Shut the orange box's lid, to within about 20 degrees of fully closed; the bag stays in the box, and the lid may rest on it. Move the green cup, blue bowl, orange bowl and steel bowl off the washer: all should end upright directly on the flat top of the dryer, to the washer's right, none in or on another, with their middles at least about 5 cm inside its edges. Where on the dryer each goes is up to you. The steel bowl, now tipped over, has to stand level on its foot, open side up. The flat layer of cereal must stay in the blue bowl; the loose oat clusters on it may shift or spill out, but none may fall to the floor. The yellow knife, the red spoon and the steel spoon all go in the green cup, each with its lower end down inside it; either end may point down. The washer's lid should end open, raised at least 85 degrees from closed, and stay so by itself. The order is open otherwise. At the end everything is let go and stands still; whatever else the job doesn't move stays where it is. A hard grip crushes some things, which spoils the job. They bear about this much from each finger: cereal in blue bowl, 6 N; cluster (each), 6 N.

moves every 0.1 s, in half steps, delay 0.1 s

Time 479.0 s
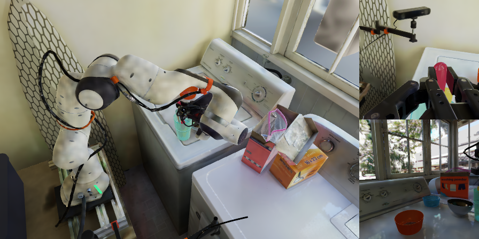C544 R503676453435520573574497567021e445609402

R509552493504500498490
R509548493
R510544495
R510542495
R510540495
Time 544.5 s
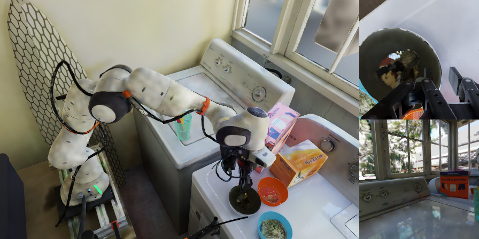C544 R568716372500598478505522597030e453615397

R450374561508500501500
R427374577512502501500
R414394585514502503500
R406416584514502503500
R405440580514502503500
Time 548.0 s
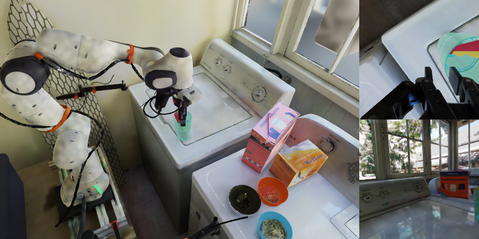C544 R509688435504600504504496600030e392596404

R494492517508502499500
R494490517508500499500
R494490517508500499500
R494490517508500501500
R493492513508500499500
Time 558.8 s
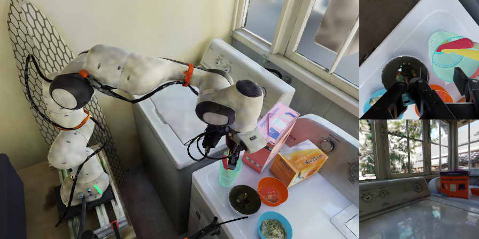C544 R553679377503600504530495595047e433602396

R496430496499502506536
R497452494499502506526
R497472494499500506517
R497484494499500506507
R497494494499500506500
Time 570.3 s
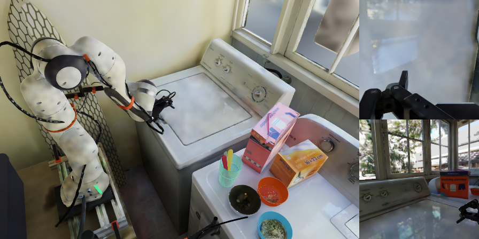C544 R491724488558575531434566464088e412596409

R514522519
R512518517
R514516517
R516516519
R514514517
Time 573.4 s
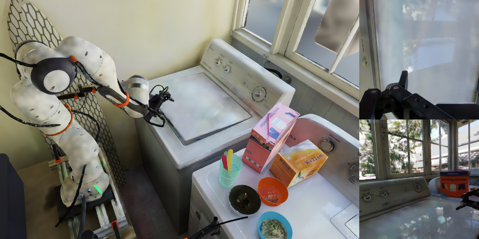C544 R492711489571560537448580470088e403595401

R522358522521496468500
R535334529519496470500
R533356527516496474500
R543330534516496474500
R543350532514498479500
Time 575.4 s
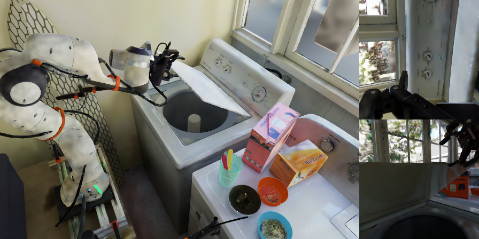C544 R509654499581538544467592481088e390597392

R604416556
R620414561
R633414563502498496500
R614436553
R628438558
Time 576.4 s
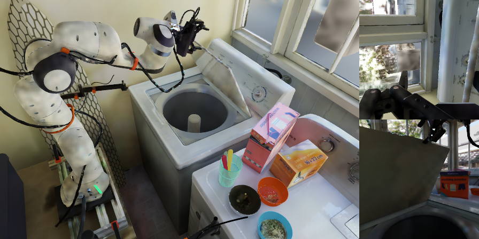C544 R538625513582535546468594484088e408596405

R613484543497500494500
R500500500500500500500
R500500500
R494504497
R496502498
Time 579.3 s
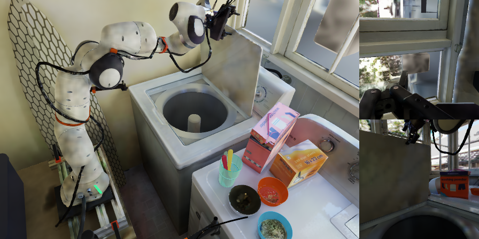C544 R575615531583532545472595485088e438610427

R593510549
R587512546
R578512543
R566508538
R553506533
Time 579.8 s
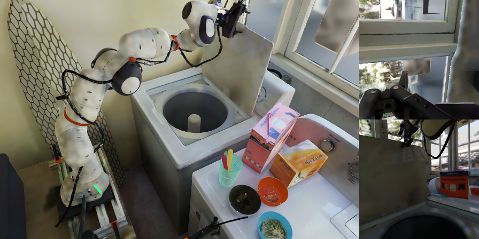C544 R586616537584531545473595484088e449620433

R539506526
R526506520
R511506511
R498506504
R477506494
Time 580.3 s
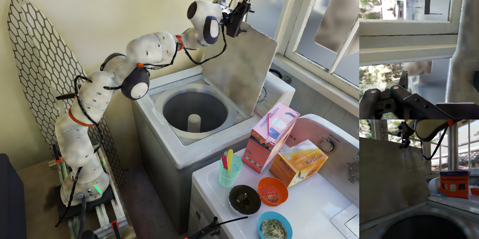C544 R591616539584530545473595485088e454626436

R460506484
R445508475
R441510470
R443514467
R453518472
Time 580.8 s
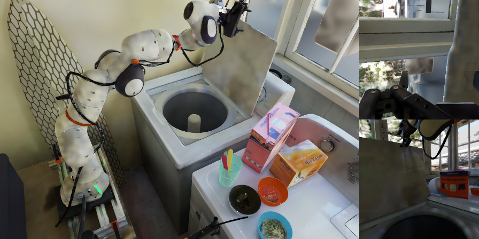C544 R586615537584529546474596486088e450621434

R457520476
R462520482
R464518483
R469516487
R469514487
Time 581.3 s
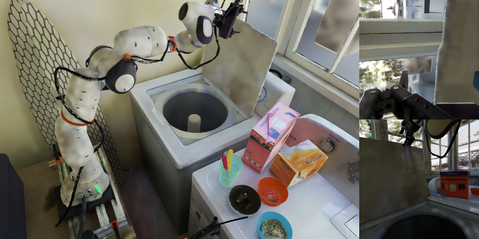C544 R581615534584531546473595485088e445615430

R469512489
R473512491
R475510492
R481510494
R483510496
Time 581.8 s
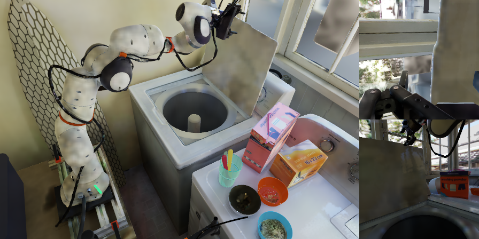C544 R579615532584531545473595485088e442612428

R488510497
R488510499
R490510501
R490510501
R490508501
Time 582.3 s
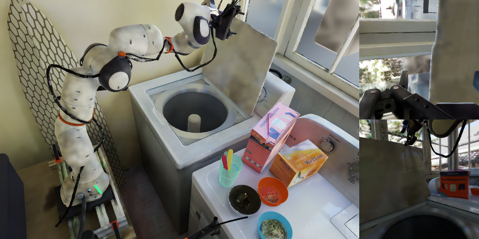C544 R578616532583531546473595485088e441611428

R492506499
R496502498
hold
hold
hold
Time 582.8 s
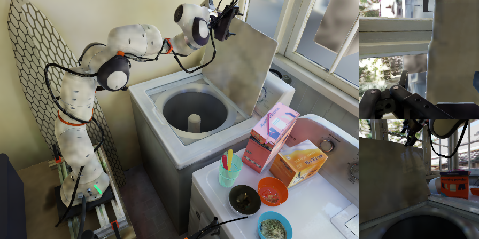C544 R577617532583531546473595484088e441611427

hold
hold
hold
hold
hold
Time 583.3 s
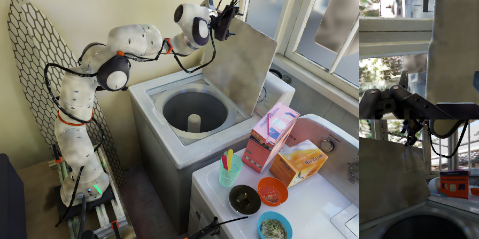C544 R577617532583531546473595484088e440611427

hold
hold
hold
hold
hold
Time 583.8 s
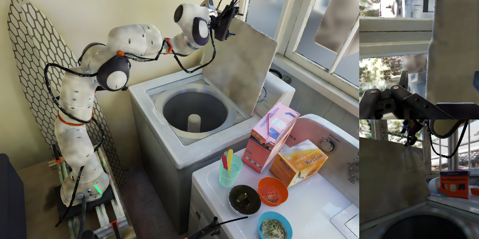C544 R577617532583531546473595484088e440611427

hold
hold
hold
hold
hold
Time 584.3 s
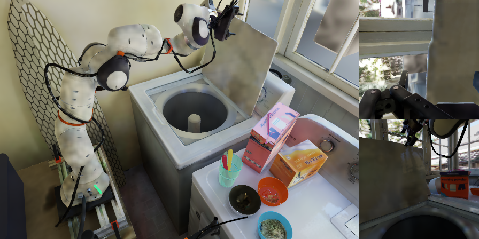C544 R577617532583531546473595484088e440611427

done
